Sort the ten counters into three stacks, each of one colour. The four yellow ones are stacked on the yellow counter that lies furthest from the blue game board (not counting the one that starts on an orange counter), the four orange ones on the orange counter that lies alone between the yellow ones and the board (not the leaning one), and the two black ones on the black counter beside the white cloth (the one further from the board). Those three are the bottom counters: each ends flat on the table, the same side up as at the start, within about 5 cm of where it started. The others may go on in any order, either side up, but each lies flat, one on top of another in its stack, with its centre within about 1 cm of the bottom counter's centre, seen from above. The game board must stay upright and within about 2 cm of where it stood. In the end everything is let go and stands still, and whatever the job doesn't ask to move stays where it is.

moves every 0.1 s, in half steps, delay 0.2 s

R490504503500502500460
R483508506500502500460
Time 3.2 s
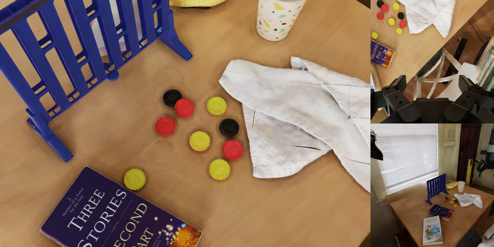C564 R555550267499600501600501496085

R461520513500506500460
R446530518500508500474
R422544526498514499490
R412550529498514499500
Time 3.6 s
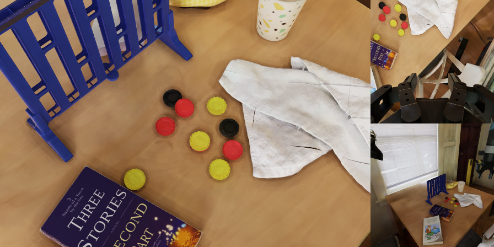C564 R549553269499600501600502493044

R399562534498518499500
R395568535500518500500
R387580538498520499500
R385584538498520499500
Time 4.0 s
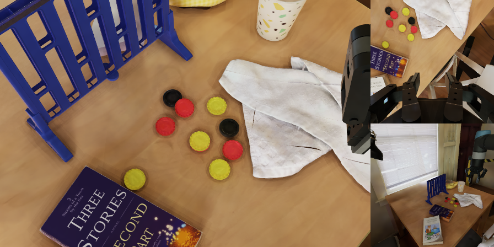C564 R532563275499600501598501482042

R385592538498522499500
R388598536500522500500
R393604534501522498500
R399606534499522497500
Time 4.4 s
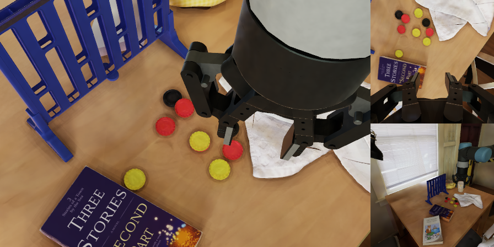C564 R511579282499600501595501469042

R408604529498522499500
R415602527498520499500
R428596522498518499500
R434590522498516499500
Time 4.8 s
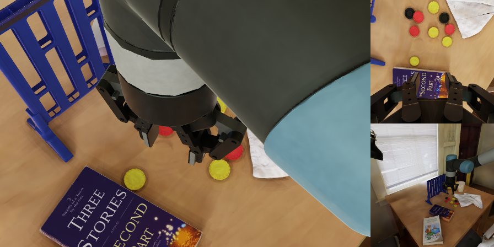C564 R494598288499600500590501457042

R447578516498514499500
R455568513500512500500
R472548506501508498500
R481536504
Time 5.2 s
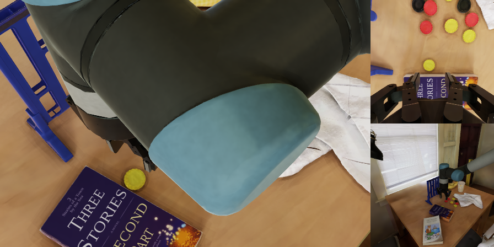C564 R484612292499600500586500448042

R491518501
R496510499
hold
R501504496
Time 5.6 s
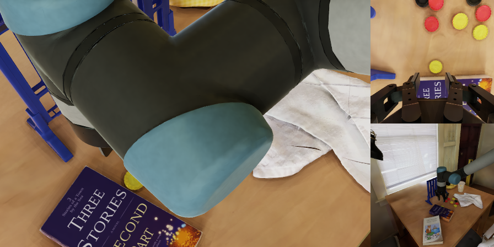C564 R481616292500600501585500447042

R501504496
R501504496
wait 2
R503508497498502499500
R503514497
R506526496
R508532495
R510540495
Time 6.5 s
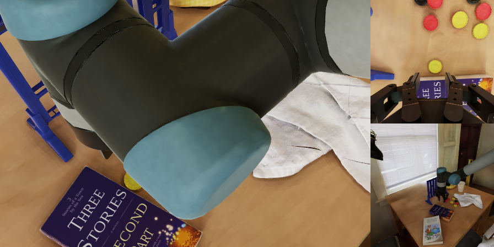C564 R481618292500600500584500446042

R510542497
R506544500
R504542501
R502534501
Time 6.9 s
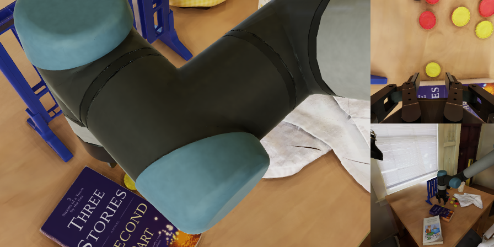C564 R482625291500600500584500446042

R504530501
R504518501
R502512501
R502504501
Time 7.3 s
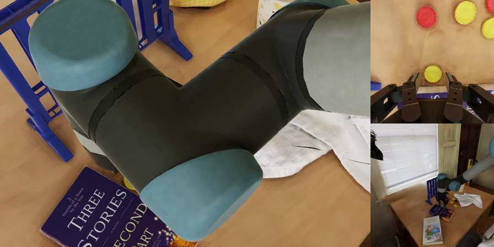C564 R482630291500600500584500446042

R502504501
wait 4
R502502501
R502504501
R502506501
R500504500
R500504500
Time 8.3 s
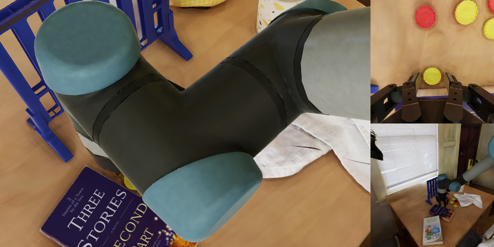C564 R483631291500600500584500446042

R500504500
R500504500
R500504500
hold
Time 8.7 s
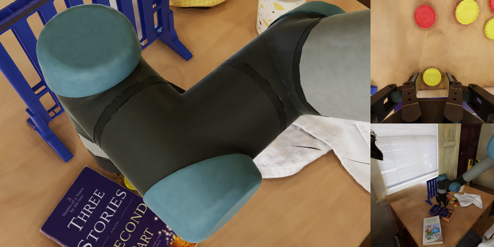C564 R483632291500600500584500446042

R500504500
hold
R500504500
hold
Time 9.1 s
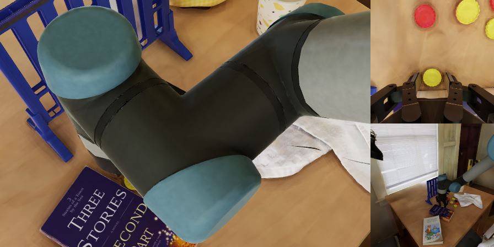C564 R483633291500600500584500446042

hold
R500502500
R500504500
R500504500
hold
R500500500
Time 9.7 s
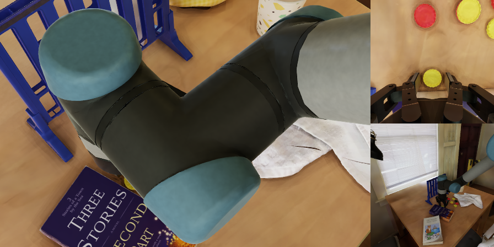C564 R483633291500600500584500446042

hold
R500498500
R500496500
R502494501
R502494501
R500494500
R499494502
R499494502
R499494502
R497492501
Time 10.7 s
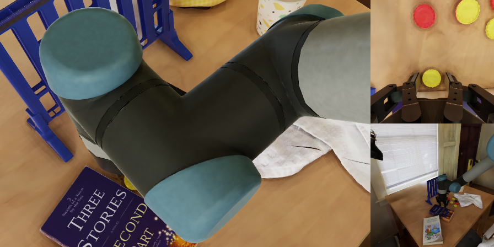C564 R483633291500600499584499446042

R497492501
R497494501
R497496501
hold
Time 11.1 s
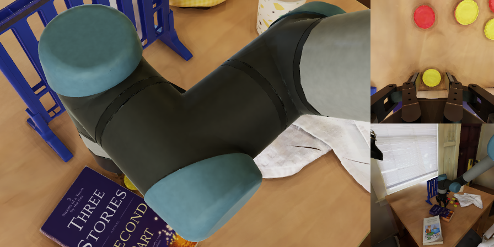C564 R483632291500600499584499446042

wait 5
R500502500
R500504500
R500504500
R501504498
R501506498
R501506498
R503504499
hold
hold
hold
hold
R500502500500500500460
R500504500500500500460
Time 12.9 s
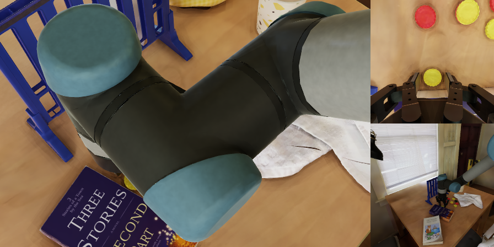C564 R483632291500600500584500446042

R500502500500500500460
R503500499500500500472
R503488499500500500472
R500478500500500500472
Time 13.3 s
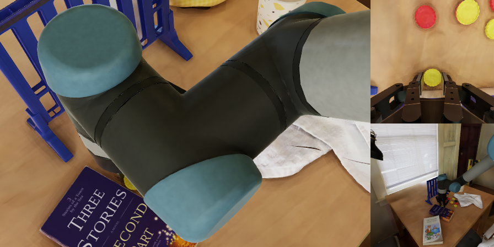C564 R483632291500600500584500446028

R518464503500498500490
R536460505500494500490
R577462510500488500490
R604470514500484500490
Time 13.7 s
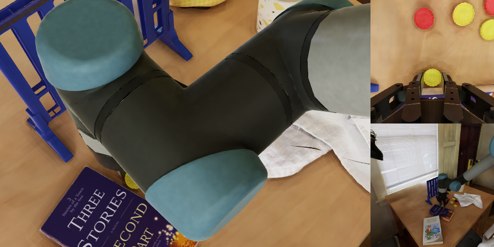C564 R486628291500600500585500447028

R624482517502480501490
R621488518501480503490
R595494515502484501490
R570494512500490500490
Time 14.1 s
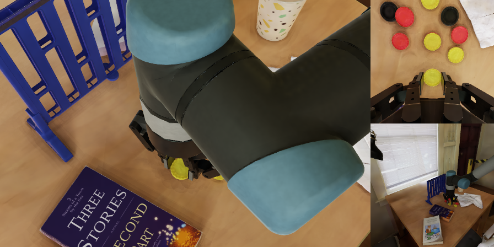C564 R506625293500600500591500458028

R534494507
R515494506
R501494503
R499496502
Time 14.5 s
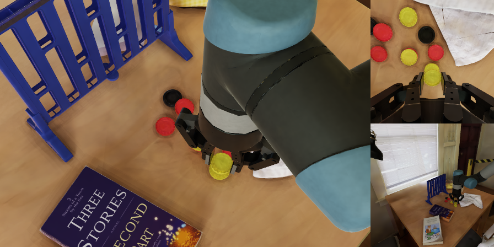C564 R514625295500600499592499462028

R499496502
R499496502
R499496502
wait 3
R499508502
R499520502
R499528502
R501532498
R503526499
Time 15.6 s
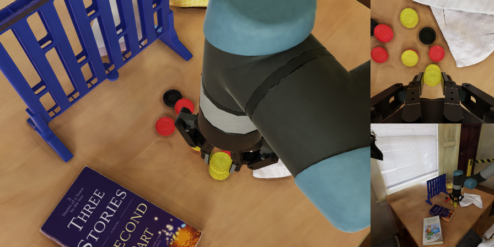C564 R514626295500600500592500462028

R503522497
R503512497
R501510496
R501508496
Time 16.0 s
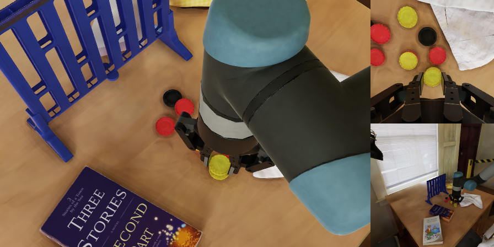C564 R514629295500600500592500462028

R501508496
R501506496
R501506496
R501504496
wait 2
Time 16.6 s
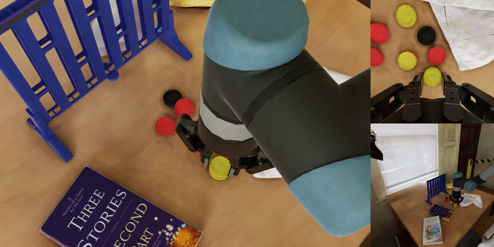C564 R514630295500600500592500462028

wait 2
R500500500502500501514
R500500500502500501514
R500494500500500500514
R500486500500500500508
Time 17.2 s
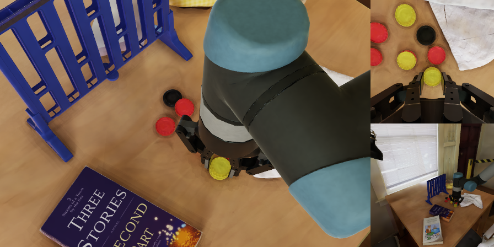C564 R514630295500600500592500461034

R491476512500498500500
R484472524502494501500
R470474544502490501500
R464480555502488501500
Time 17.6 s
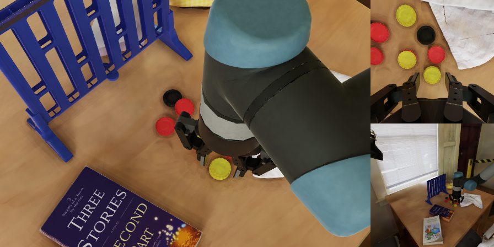C564 R513627296500600500593500462042

R465488553500488500500
R472494541500490500500
R484498520
R492498510
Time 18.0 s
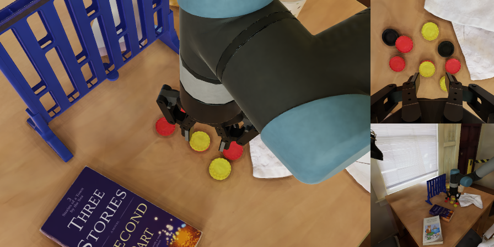C564 R508625305500600500595500469042

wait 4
R498510499
R498520499
R498528499
R501528498
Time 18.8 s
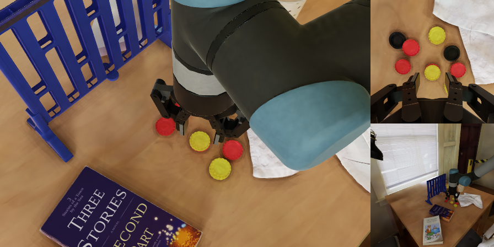C564 R507626306500600500595500470042

R501524498
R501518496
R501510496
R501506496
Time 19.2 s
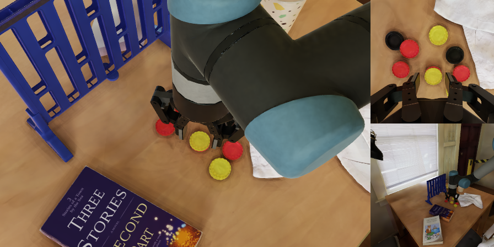C564 R507630306500600500595500470042

R501504498
R501504498
hold
hold
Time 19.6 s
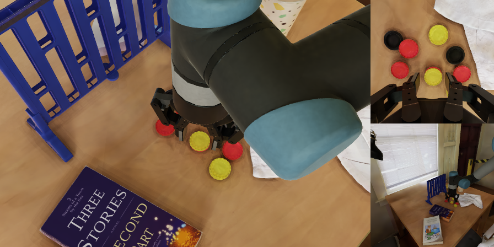C564 R507631306500600500595500470042

hold
R500500500500500500460
R500498500500500500460
R502498501500500500460
R503496499500500500472
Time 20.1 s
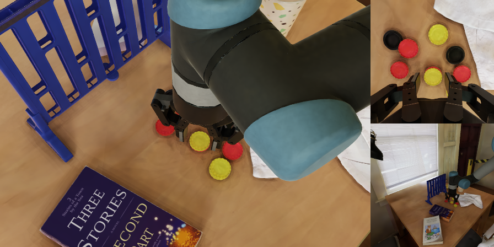C564 R507631306500600500595500470028

R500486500500500500472
R500478500500500500472
R508466490
R516458480
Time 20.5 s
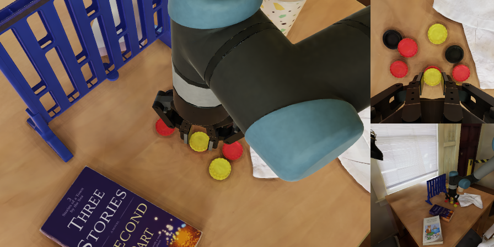C564 R507629305500600500595500470028

R528460461
R536468452
R534482455
R527488468
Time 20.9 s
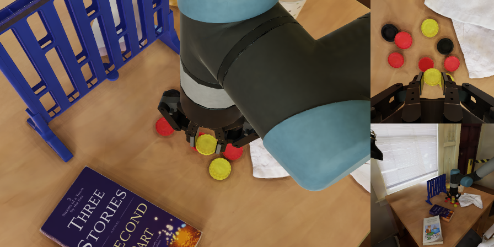C564 R511624299500600500595500470028

R514494486
R508494497
R500494504
R500494504
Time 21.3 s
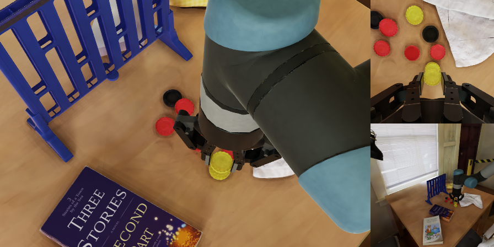C564 R514623294500600500595500470028

R501496503
R501496503
hold
hold
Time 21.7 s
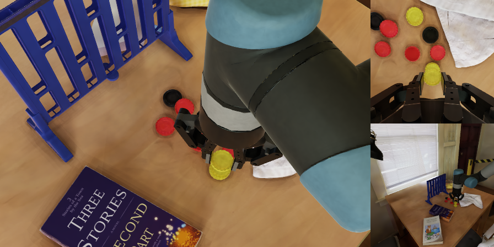C564 R514623295500600500595500470028

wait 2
R498510499
R498520499
R499530497
R500532496
R501528496
R501522496
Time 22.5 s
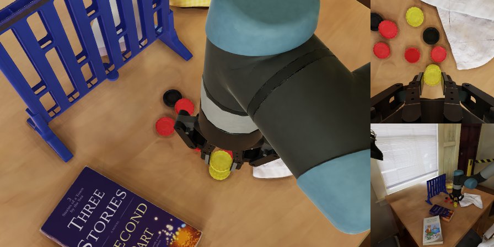C564 R514626295499600501595501470028

R500514494
R500510494
R500508494
R501508496
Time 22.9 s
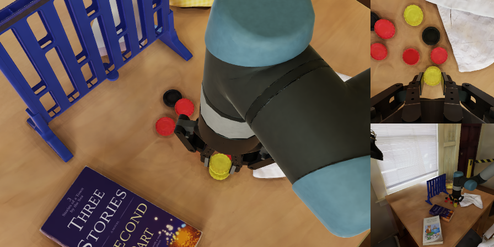C564 R514628295499600501595501470028

R501506496
R501504496
hold
hold
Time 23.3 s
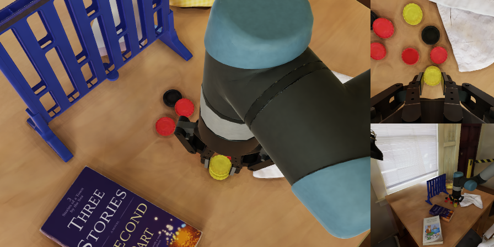C564 R514628295500600500595500470028

hold
hold
R498500499500500500514
R498500499500500500514
R500496500500500500514
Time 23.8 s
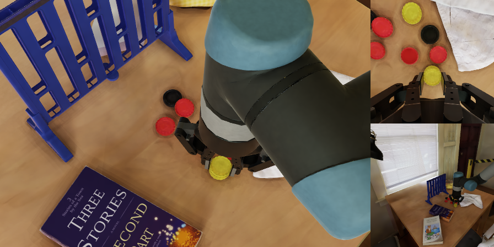C564 R514629295500600500595500470028

R500490500500500500508
R493484512
R486478527
R473480548
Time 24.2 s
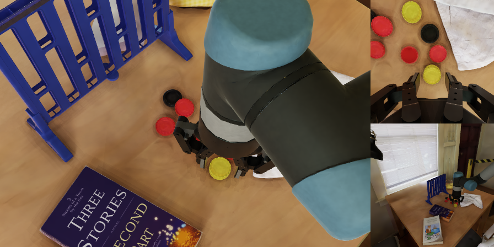C564 R514628294500600500595500470042

R465484557
R466492556
R475494544
R487498523
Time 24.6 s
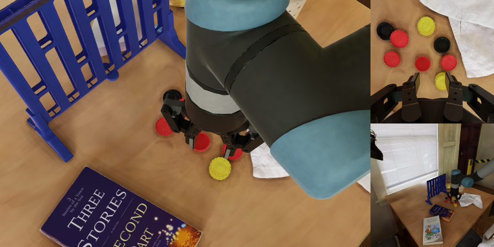C564 R509625303500600500595500470042

R494498510
hold
hold
hold
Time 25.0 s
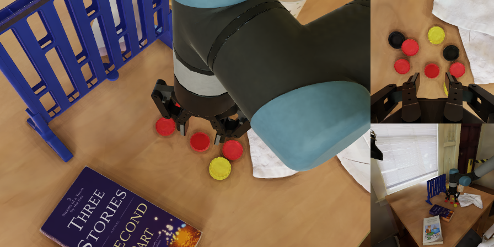C564 R507625306500600500595500470042

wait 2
R499512502
R499524502
R500534500
R501536498
R501530498
R501522498
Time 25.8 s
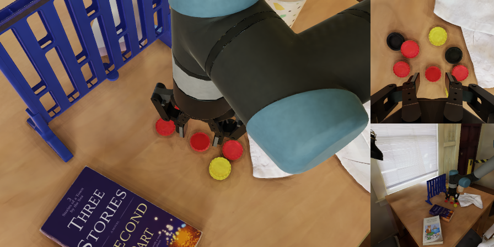C564 R507630306500600500595500470042

R501510496
R501506496
R501502496
hold
